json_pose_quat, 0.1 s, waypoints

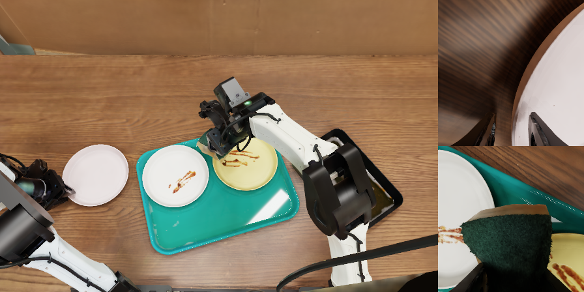R 385 49 92, 11 40 -91, 68 -69 -23, 36. L 262 456 21, 22 -28 -94, 61 -71 35, 26. Camera -22 30 915, 44 1 -90, 1 -100 -1
{"right": {"position": [0.385, 0.049, 0.092], "rotation": [0.172, -0.912, -0.351, -0.124], "gripper": 0.036}, "left": {"position": [0.262, 0.456, 0.021], "rotation": [0.171, 0.922, 0.342, 0.053], "gripper": 0.026}}

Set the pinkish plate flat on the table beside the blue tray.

{"right": {"rotation": [0.171, -0.912, -0.351, -0.124], "gripper": 0.031}, "left": {"position": [0.259, 0.469, 0.061], "rotation": [0.163, 0.925, 0.339, 0.049]}}
